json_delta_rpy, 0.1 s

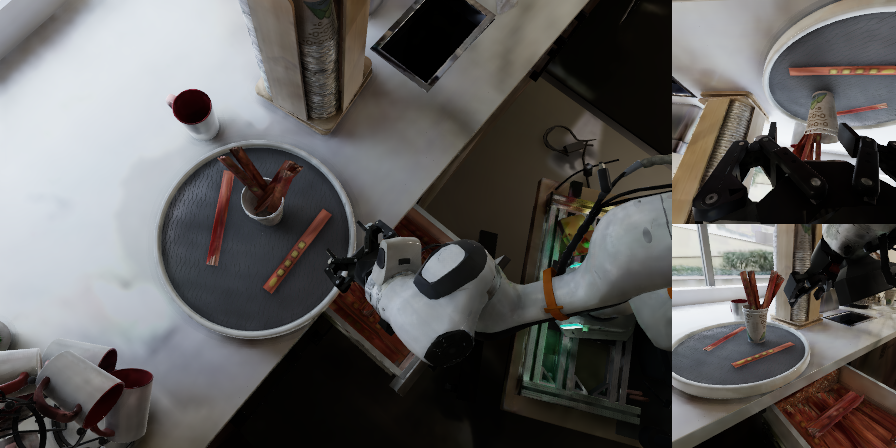R 556 63 200, 53 -48 -70, 54 82 -15, 70. Camera 524 262 1131, 6 -23 -97, -97 -26 0

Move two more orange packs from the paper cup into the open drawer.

{"arm": {"position": {"x": 5.8, "y": -1.5, "z": 7.2}, "rotation": {"roll": 1.3, "pitch": -3.0, "yaw": -2.5}}}
